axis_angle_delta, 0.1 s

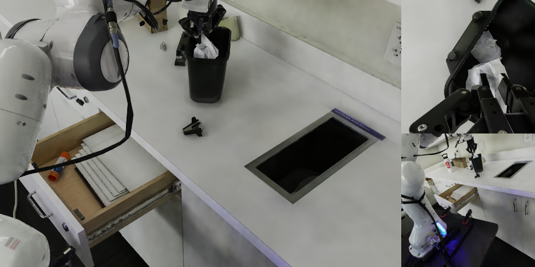R 828 140 199, 24 18 -95, 87 -48 13, 19. Camera -142 -492 849, 63 41 -66, 55 -84 0

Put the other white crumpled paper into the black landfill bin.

position: 1.0 -0.2 -3.1; rotation: 0.65 -0.62 0.45 2.3; gripper: 0.0
